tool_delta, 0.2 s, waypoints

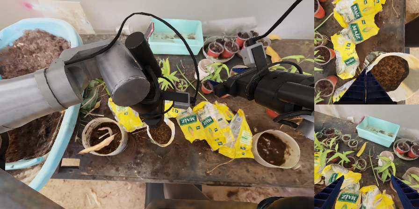R 221 411 251, -32 64 70, 91 0 42, 103. L 19 478 122, 36 93 -8, -7 -6 -100, 3. Camera 732, 0 94 33, 100 0 0

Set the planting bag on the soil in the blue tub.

R500500500500500500501 L499492436511501478497
